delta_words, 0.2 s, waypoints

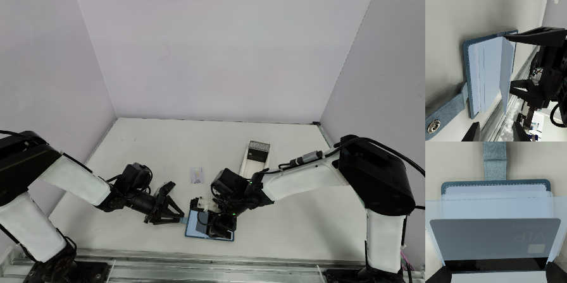R 15 647 351, -47 88 6, 12 0 99, 84. L -100 612 350, 87 48 -12, 48 -88 -2, 30. Camera 664, 1 65 76, 100 -2 0

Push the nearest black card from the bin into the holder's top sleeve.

R left 3 up 8 tipaway 1 ccw 2 tipleft 6 close 7 L right 10 up 3 away 9 tipaway 2 ccw 1 tipright 1 open 1
